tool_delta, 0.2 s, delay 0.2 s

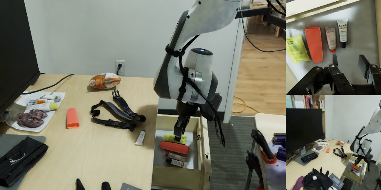R 136 697 879, -12 99 6, -42 0 -91, 41. Camera 631, 0 51 86, 100 0 0

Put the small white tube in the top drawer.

R498531423503504542499
